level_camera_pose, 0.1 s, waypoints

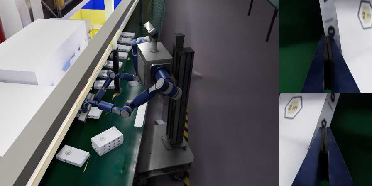R -387 1243 1622, -55 69 -46, -17 45 88, 0. L -412 1243 1492, -16 80 58, 29 -52 80, 0. Base. Camera 1305, 0 56 83, 100 0 0
R403811656445569454483545588000 L397811623484580558529448580000 B500500500

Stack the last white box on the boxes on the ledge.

R404810655445568452482547587000 L397810624485579560530446579000
